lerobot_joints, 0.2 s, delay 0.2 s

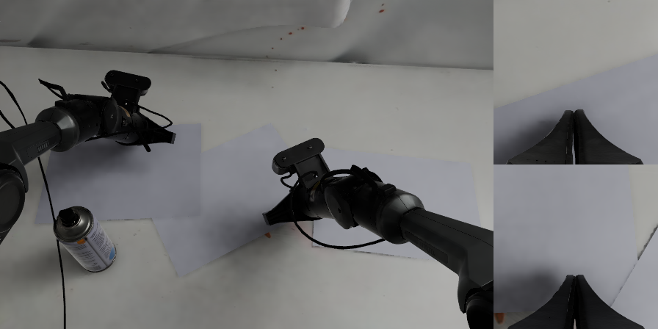R joints 35 113 -64 0 17 0, 382 -59 43, 42 27 -87, 53 -85 0, 0. L joints -7 123 -79 -5 20 7, 504 246 33, 51 -6 -86, -16 -99 -3, 0. Camera 15 -8 725, 53 6 -85, 10 -99 0
{"right_j1.pos": 34.6, "right_j2.pos": 112.9, "right_j3.pos": -64.4, "right_j4.pos": 0.5, "right_j5.pos": 16.5, "right_j6.pos": -0.2, "right_grip.pos": 0, "left_j1.pos": -6.7, "left_j2.pos": 122.8, "left_j3.pos": -78.8, "left_j4.pos": -4.9, "left_j5.pos": 20.3, "left_j6.pos": 7.3, "left_grip.pos": 0}

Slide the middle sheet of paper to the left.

{"right_j1.pos": 34.5, "right_j2.pos": 115.7, "right_j3.pos": -65.1, "right_j4.pos": 0.9, "right_j5.pos": 17.1, "right_j6.pos": -0.6, "right_grip.pos": 0, "left_j1.pos": -13.1, "left_j2.pos": 126.6, "left_j3.pos": -82.1, "left_j4.pos": 2.3, "left_j5.pos": 16.6, "left_j6.pos": -6.8, "left_grip.pos": 0}
